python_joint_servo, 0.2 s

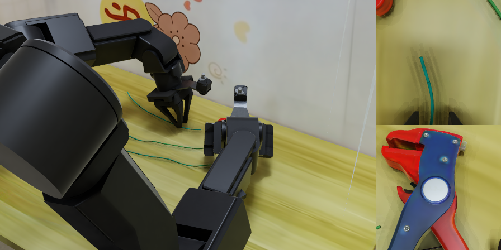R joints -25 8 12 -74 -15 22 52, 557 -104 28, 61 39 -69, 54 -84 0, 92. L joints 58 -5 -42 32 18 -66 -52, 563 51 22, 4 -30 -95, -100 -10 -1, 21. Camera -268 -568 736, 66 48 -57, 58 -81 0
right.servo_j([-0.432, 0.133, 0.215, -1.294, -0.263, 0.390, 0.903])
right.gripper.move(0.092)
left.servo_j([1.004, -0.081, -0.734, 0.563, 0.320, -1.159, -0.906])
left.gripper.move(0.021)

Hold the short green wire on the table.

right.servo_j([-0.419, 0.138, 0.216, -1.291, -0.260, 0.389, 0.907])
left.servo_j([0.996, -0.075, -0.743, 0.551, 0.305, -1.148, -0.887])
left.gripper.move(0.022)
